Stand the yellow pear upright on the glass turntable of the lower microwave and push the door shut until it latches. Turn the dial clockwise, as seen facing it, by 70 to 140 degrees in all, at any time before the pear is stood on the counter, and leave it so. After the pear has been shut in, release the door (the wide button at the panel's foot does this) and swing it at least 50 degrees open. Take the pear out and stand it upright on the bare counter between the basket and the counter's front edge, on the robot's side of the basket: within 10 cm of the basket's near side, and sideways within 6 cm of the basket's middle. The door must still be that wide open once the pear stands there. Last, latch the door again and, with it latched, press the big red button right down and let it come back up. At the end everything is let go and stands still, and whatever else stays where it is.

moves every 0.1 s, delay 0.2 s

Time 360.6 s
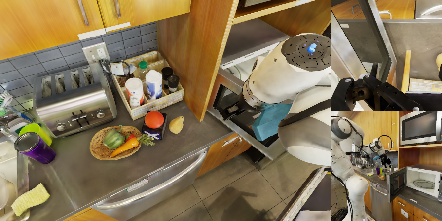C554 R561622338508592538410523463086e650543241

R475527496520495500500
R474529498520494501500
R474531499519494502500
R474535500518493504500
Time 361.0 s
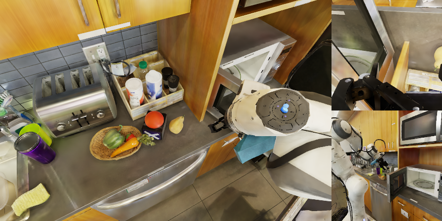C554 R553629335508583555411531467086e646543240

R473538501517492506500
R474540502516491508500
R475543503513490510500
R476545504511489512500
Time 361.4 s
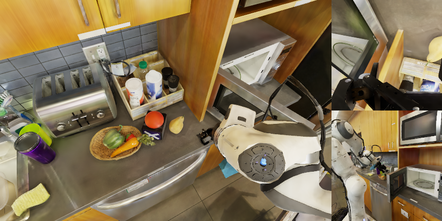C554 R545639335502572569411533469086e639543241

R483537502507490509500
R485538501505490510500
R484538501504489511500
R481542502504488513500
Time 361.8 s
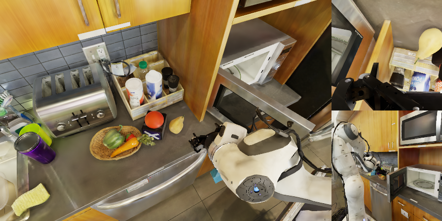C554 R538650337490562578410527467086e631543248

R479547502503487514500
R478551503503487514500
R476551502503488514500
R477549500501489512500
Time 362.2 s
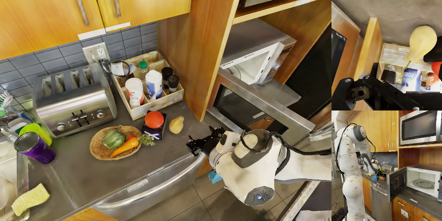C554 R535658340477554581410519461086e627542258

R479545497500489510500
R482540495499490508500
R486535493500491506500
R489530491500492504500
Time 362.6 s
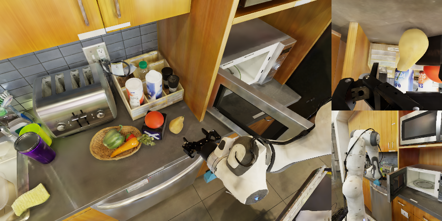C554 R529669344462545581411507454086e625547284

R490526489501492502500
R492522488501492501500
R493520488501492501500
R494519488501492501500
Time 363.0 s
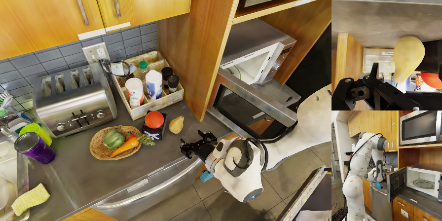C554 R526675346457541580412501452086e624553296

R494518488501492500500e498513519
R495517487501493500500e499512517
R497515487500493499500
R498513487499494498500
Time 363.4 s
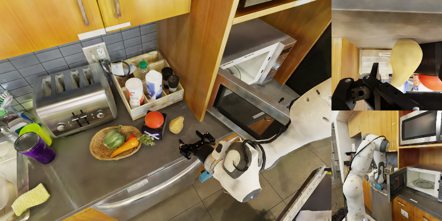C554 R524678346453538580413499450086e624556301

R499511487499494497500
R500509486500494497500
R500508486500494497500
R502508487500495497500
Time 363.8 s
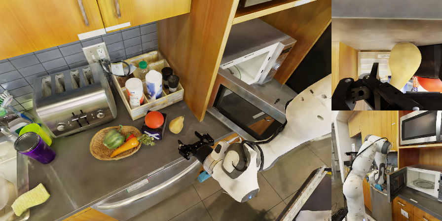C554 R523679346452538579414498449086e624558304

R503506489500496497500
R502504493500497497500
R501502496
hold
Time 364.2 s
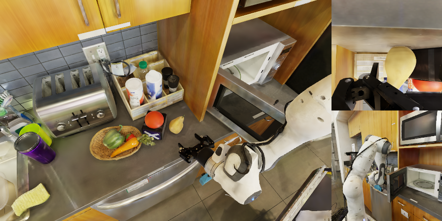C554 R524681343450539578416499446086e624558305

hold
R500498501
R500497502
R500497502
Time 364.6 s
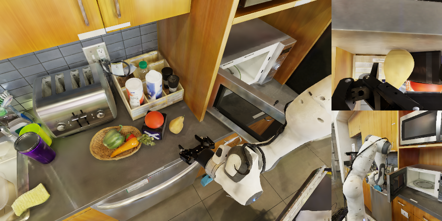C554 R524682342450540577416500445086e623558305

R499497501
R499498501
hold
hold
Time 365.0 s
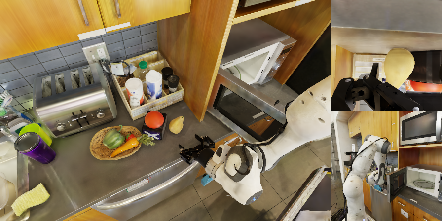C554 R524682343449539577417501445086e623558304

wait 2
R493504513
R487507526
R480510537
R481512531
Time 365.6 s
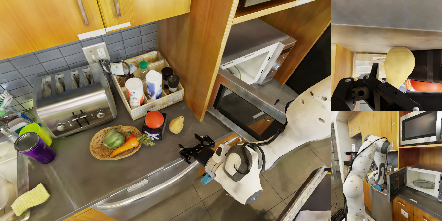C554 R523681344450539577416501445086e623558304

R479515531
R477516530
R476516529
R477515529
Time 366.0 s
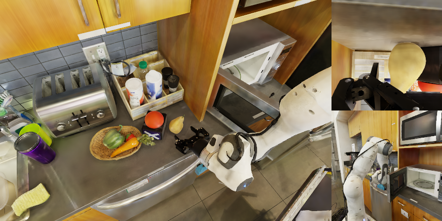C554 R519681354450538578416500446086e622561308

R481515523
R484514518
R489513510
R492512505e495511509
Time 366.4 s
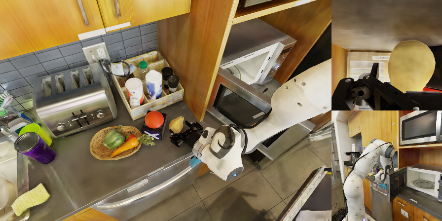C554 R513682362450538578416500446086e621566313

R496508499e496505503
R499504495
R500503495500500500460
R502503497500500500460
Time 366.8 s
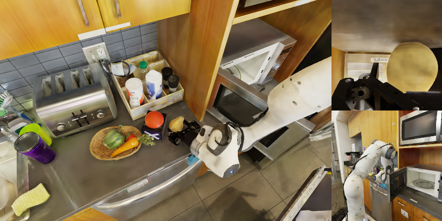C554 R512683363449539577416500445086e620567314

R503503498500500500460
R503503499500501500460
R503503499500501500460
R503503499500501500460
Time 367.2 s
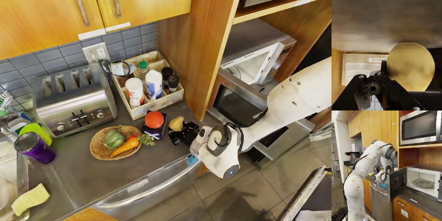C554 R511683363449539577417500445064e620567314

R503503499500501500460
R503503499500501500460
R503503499
R503503499
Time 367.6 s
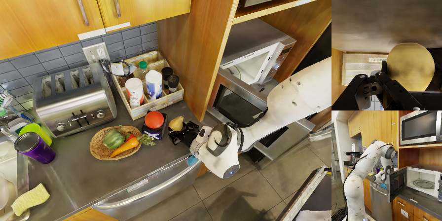C554 R511683363449539577417500445063e620567314

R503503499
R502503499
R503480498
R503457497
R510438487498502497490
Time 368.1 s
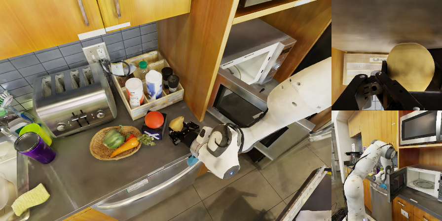C554 R512683363449538577416500445063e620566313

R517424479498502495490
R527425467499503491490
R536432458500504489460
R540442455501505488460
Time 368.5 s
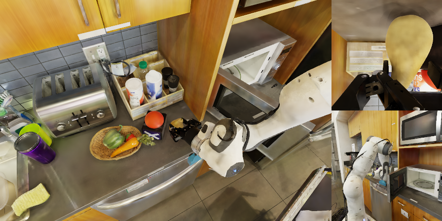C554 R513671360453542577414499448055e624558304

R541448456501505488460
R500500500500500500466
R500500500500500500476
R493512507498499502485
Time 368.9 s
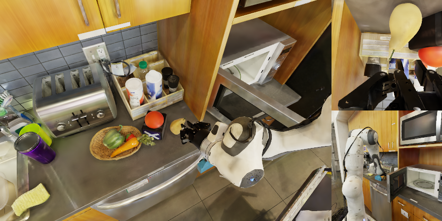C554 R522657347461549578412505453019e626545278

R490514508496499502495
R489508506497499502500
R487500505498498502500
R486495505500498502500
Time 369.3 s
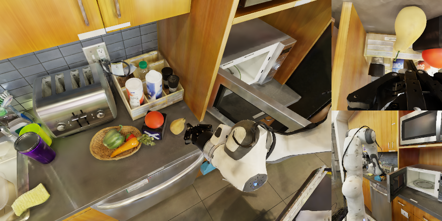C554 R524659347463549579411506454000e627544275

R487493505500498502500
R489494504
R493497502
R496499500
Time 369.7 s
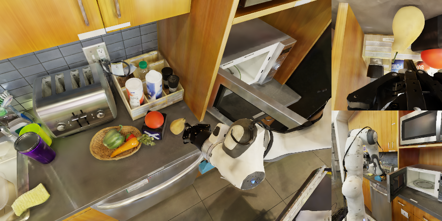C554 R522659348462549578411504454000e627545278

hold
hold
hold
hold
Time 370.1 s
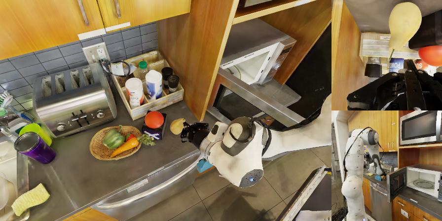C554 R521658348461549578412503453000e627545280

hold
R501515499501498501540
R500530499502496503540
R501531499501497503540
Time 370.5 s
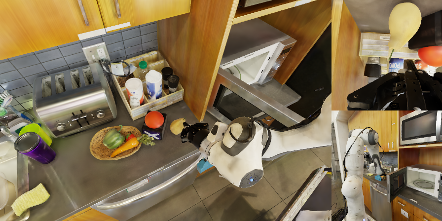C554 R521658348460549578412504452001e627546281

R502542497500498505540
R500546497500497506540
R500538496500498505540
R498543496500498506540
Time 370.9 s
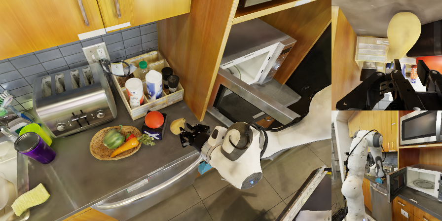C554 R521665349455546577415504448035e626549289

R496545497501497506538
R496537497501498505528
R492537506500499504520
R486533516500499504511
